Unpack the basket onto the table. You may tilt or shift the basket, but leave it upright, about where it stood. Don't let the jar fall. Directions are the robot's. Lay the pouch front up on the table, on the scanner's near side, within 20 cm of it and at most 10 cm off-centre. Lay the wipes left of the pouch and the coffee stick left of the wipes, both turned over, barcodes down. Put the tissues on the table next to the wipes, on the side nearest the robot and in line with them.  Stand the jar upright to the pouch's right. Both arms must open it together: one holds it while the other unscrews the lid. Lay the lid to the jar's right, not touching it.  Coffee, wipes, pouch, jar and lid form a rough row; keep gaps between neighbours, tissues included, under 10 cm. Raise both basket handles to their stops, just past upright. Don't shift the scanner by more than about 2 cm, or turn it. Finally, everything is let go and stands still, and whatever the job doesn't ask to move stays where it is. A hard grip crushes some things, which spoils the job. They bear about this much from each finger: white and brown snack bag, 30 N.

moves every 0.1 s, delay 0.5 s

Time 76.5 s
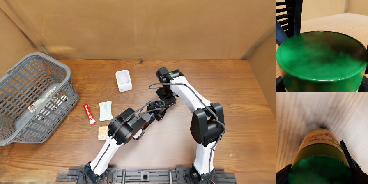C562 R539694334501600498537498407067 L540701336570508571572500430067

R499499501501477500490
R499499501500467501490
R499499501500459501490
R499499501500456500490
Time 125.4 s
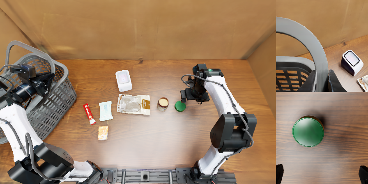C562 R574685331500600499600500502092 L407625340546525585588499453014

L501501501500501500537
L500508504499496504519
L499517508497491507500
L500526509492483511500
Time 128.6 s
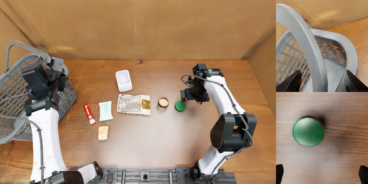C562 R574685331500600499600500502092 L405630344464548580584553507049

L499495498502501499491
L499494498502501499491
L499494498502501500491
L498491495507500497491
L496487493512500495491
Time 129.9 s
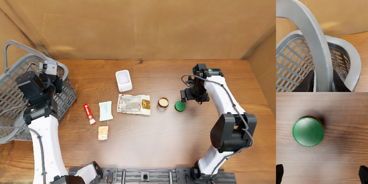C562 R574685331500600499600500502092 L403627341468535588589542516018

L493487476527501483506
L494489477525502484500
L494491478524502485500
L494493479523501485500
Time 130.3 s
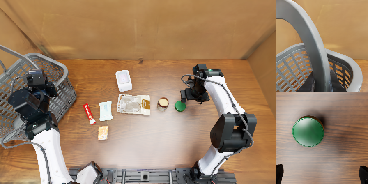C562 R574685331500600499600500502092 L400622335471509595594521527013

L494494481521501486500
L493494484520501486500
L493494486516501488500
L492496489513501488500
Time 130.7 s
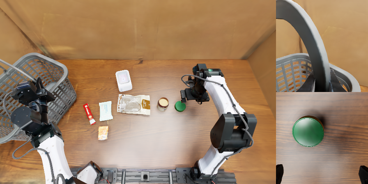C562 R574685331500600499600500502092 L397620329471485595596499529013

L492497492510501488500
L493499495507501489500
L494499496506501489500
L494499497506501489500
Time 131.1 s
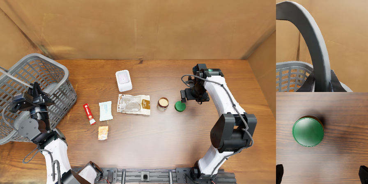C562 R574685331500600499600500502092 L396620324470470591595486527014

L494499497505501489500
L494499497505500489500
L494499497505500490500
L494499497505500490500
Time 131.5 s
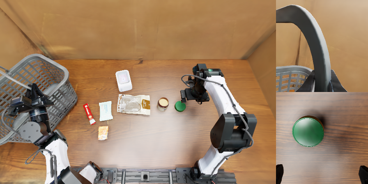C562 R574685331500600499600500502092 L395619322470464589595483525014

L494499497504500490500
L494500498504500491500
L495500498503500493500
L495501498502500494500
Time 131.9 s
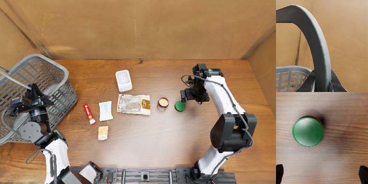C562 R574685331500600499600500502092 L395619322470464588595482525014

L495502499501499495506
L496502499501499496500
L496502499501499497500
L496502499
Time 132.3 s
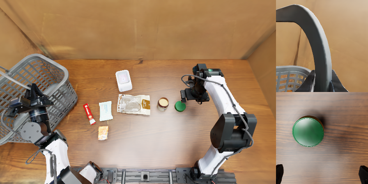C562 R574685331500600499600500502092 L395618322470463588595479524015

L496502499
L496502500
L496502500
L496502499
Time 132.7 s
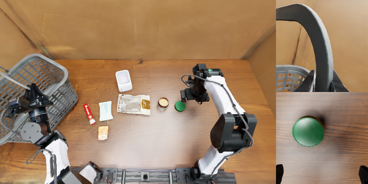C562 R574685331500600499600500502092 L395618322469462587594474522017

L496503499499498500535
L497503499499498500535
L504499503491498510519
L514493508483500520500
L518491499485500522500
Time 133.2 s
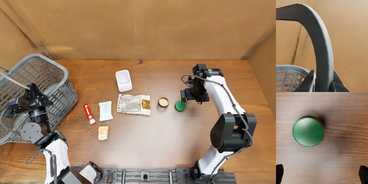C562 R574685331500600499600500502092 L395618322469462587594473522017

L520490489489500524500
L516492468492501518500
L512492449492501512500
L493490443492501501495
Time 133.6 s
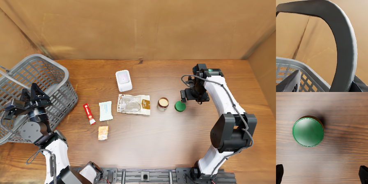C562 R574685331500600499600500502092 L392620321463466586589460522051

L473490445492499490495
L457490449492498483491
L440495447491493478491
L424508445491487474493
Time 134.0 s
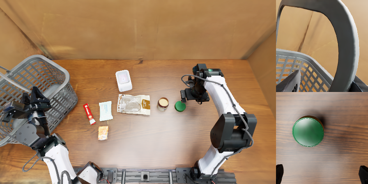C562 R574685331500600499600500502092 L392622318461475589588461527051

L413524445490485471500
L404543446490485467500
L394559444489483465500
L389579448488481464500
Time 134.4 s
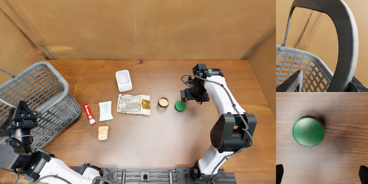C562 R574685331500600499600500502092 L390615298467487593583449522045

L388596452487479464500
L404609465486482467500
L411618474485483470500
L424619481484484474500
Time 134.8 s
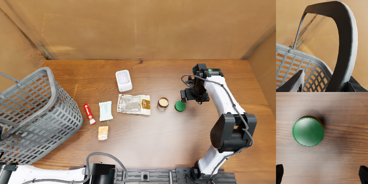C562 R574685331500600499600500502092 L380604285469502595567429523043

L438619487485486476500
L458601493487492483500
L468597501489495481500
L468597501489495481500
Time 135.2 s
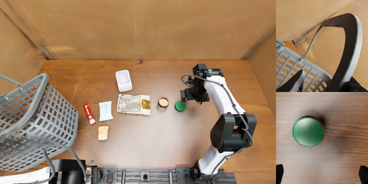C562 R574685331500600499600500502092 L364600275467509594548416525043

L468597501489495481500
L468597501489495481500
L468597501489495481500
L469597501489495481500
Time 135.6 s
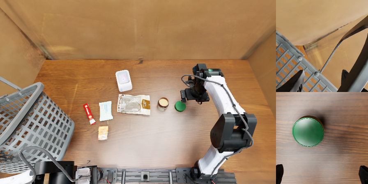C562 R574685331500600499600500502092 L354606271459514590541415532043

L469597501489495481500
L468597501489495481500
L468597501489495481500
L469597501489495480500
L500500500500500500500
hold
L501502501
L501505503
L502505504499503500500
L502505504499504501500
L502505505499504501500
L503505505499504501500
L503505505499504502500
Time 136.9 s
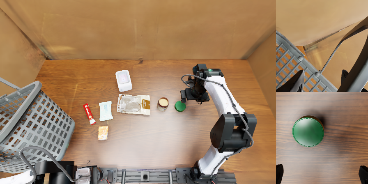C562 R574685331500600499600500502092 L353606270457514589538413532042

L502504505497505506500
L501502504495506510500
L500500502491508518494
L498497502488510525494
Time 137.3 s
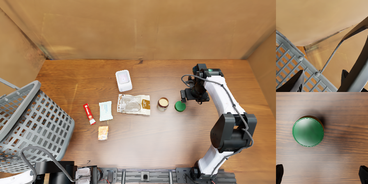C562 R574685331500600499600500502092 L353606270456515589537413533042

L498495502485512532491
L497493502484513536493
L498491502484513539491
L498489502484513539493
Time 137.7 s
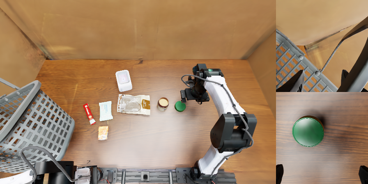C562 R574685331500600499600500502092 L353606270457516589537413534042

L501488503486512537491
L502485503488512535494
L504485504492510529474
L504484504494509525476
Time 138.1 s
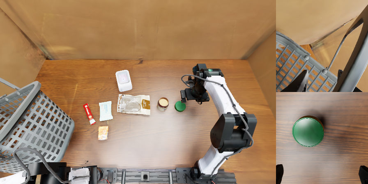C562 R574685331500600499600500502092 L352606270460520590550423539032

L507485504498507516486
L506486503498505514493
L505486503498505515493
L505486503498505515493
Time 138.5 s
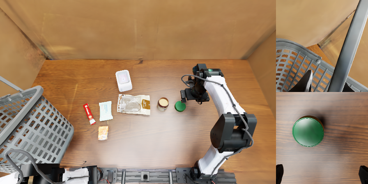C562 R574685331500600499600500502092 L351607269462522590566439543019

L505486503498505515493
L505487503498505514493
L505487503498505514493
L504488502498504512493
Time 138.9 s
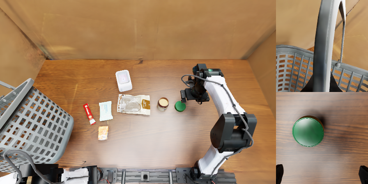C562 R574685331500600499600500502092 L351606270463522590570442543008

L504490502499503510493
L503491501499502507493
L503493501499501504493
L503494500
L502495499
L502495499
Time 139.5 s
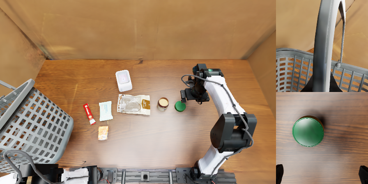C562 R574685331500600499600500502092 L351605270464520591575448541008

L502496499
L501496500
L501497500
L502498500
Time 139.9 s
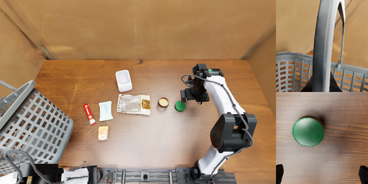C562 R574685331500600499600500502092 L351605270465519592578452540008

L502498500
hold
hold
hold
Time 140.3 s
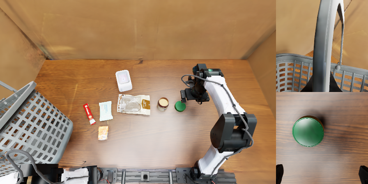C562 R574685331500600499600500502092 L351604270464520591579454541008

hold
hold
hold
hold
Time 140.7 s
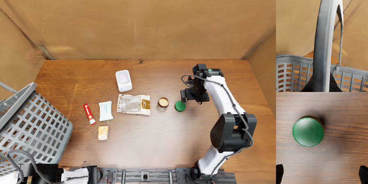C562 R574685331500600499600500502092 L351604270464520591579454541008

hold
hold
hold
hold
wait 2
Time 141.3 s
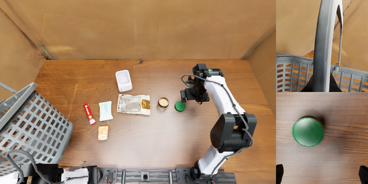C562 R574685331500600499600500502092 L351604270464520591578453541008

hold
hold
L503500504500499501493
L506500509499499502493
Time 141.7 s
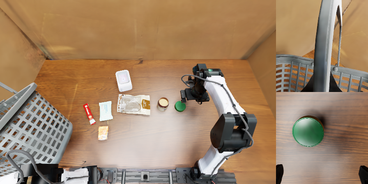C562 R574685331500600499600500502092 L352603270464519591578452541007

L513501518497498503493
L520503526495497504493
L524503531494495505493
L524505530493493504494
L522507528493491504494
L521508526493490505494
L520509524493488506495
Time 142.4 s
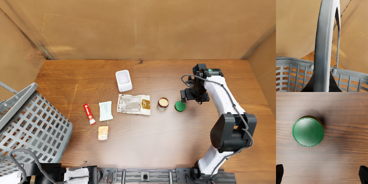C562 R574685331500600499600500502092 L353603273464518592580455540007

L519509522493487507495
L519509518493487507495
L519509516495487506495
L518509511496486506495
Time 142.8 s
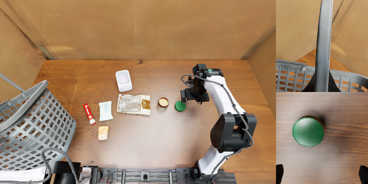C562 R574685331500600499600500502092 L362602284462520591582461542006

L517508508496486507495
L516508504497485507495
L514508501498484507495
L512508497499483507495
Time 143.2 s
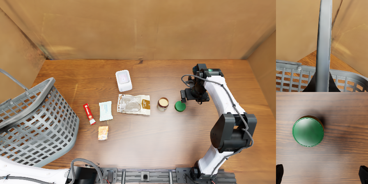C562 R574685331500600499600500502092 L370604292455522587581470550005

L510508494499482507495
L506507492499483506495
L503507490500483506495
L498506490500484505495
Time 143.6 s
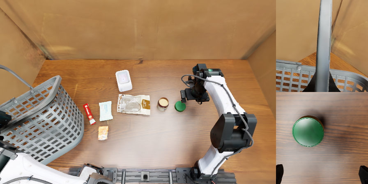C562 R574685331500600499600500502092 L379606297448521583579475556005

L496506491499486504495
L493506492499488503495
L493506493499490503495
L493506493498491503495
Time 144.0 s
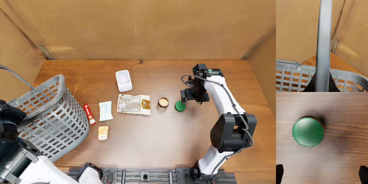C562 R574685331500600499600500502092 L386607298440518578575479562005

L493506494498492503495
L493506494498493503495
L493506494498493503495
L494506495497494502495
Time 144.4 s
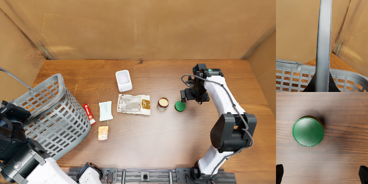C562 R574685331500600499600500502092 L387607297435516574572480567005

L494506496497495501495
L494506496497496501495
L494506496497496500495
L495506498497497500495
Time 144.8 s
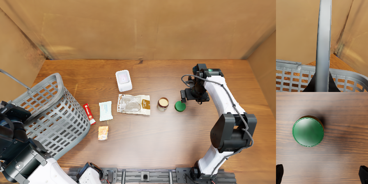C562 R574685331500600499600500502092 L387607297433515573570480568005

L496506499
L497506500
L498506500
L498506501
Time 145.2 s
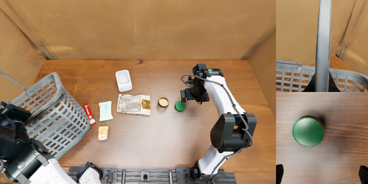C562 R574685331500600499600500502092 L387607296431513571569481570005

L499505501
L499505501
L498505501
L499504501
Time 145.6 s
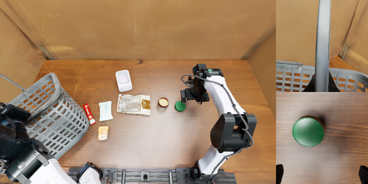C562 R574685331500600499600500502092 L386607295429513570567483572005

L499504501
L499503500
L499503500
L500502500
L501502500
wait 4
L499501502501499501495
L499501505502498502495
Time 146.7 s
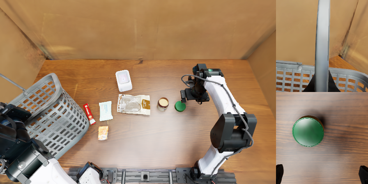C562 R574685331500600499600500502092 L386607296430514570568483572005

L498502508504494504495
L497499509506492505495
L497498509507490506495
L497495508508489507495
L498493508508489507495
L500491508509489508495
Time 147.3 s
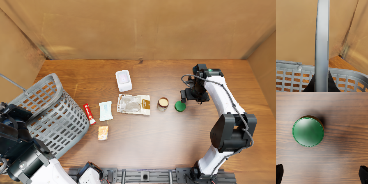C562 R574685331500600499600500502092 L387608296429513569567484572005

L502490508509490509495
L504491510509492509495
L506493511507493508495
L507494512507495508495
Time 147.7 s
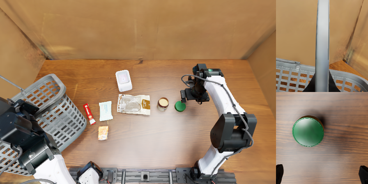C562 R574685331500600499600500502092 L386612302423508564562486577005

L507495513506496508495
L508496514506497508495
L509496515505499507495
L510497515504500507495
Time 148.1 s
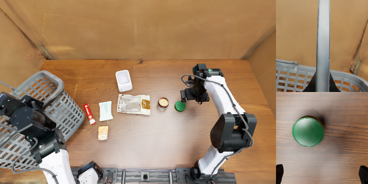C562 R574685331500600499600500502092 L386613305416498554554486583005

L510497515504501507495
L510498516503502506495
L509497515502503505495
L508497514502504505495
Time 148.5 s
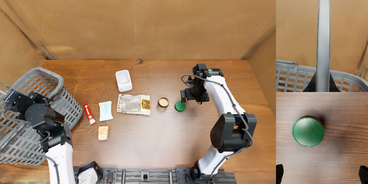C562 R574685331500600499600500502092 L387615308412489546548486587005

L508496513502505504495
L507495511501506503495
L507494510501507502495
L507494510502507502495
